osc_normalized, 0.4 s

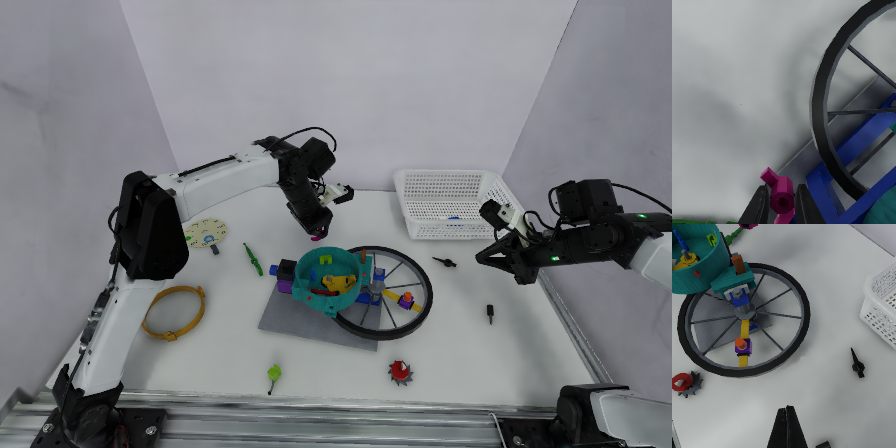R 256 -279 212, 42 62 -67, 83 -56 0, 0. L 391 46 146, 21 -28 -94, -82 -57 -2, 13. Camera -174 11 666, 75 0 -66, 2 -100 2

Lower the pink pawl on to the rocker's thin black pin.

[0.000, 0.000, 0.000, 0.000, 0.000, 0.000, 1.00, -0.273, -0.154, 0.164, -0.015, 0.014, 0.037, 1.00]
